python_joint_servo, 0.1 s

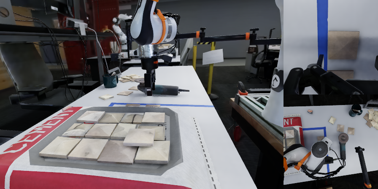R joints -2 22 -23 -137 20 156 -42, 432 -225 78, -2 1 -100, -1 100 1, 89. Camera 307 488 310, 22 -92 -31, -97 -22 -6
arm.servo_j([-0.041, 0.389, -0.394, -2.395, 0.346, 2.718, -0.736])
arm.gripper.move(0.089)

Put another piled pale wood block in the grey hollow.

arm.servo_j([-0.117, 0.494, -0.299, -2.377, 0.451, 2.823, -0.822])
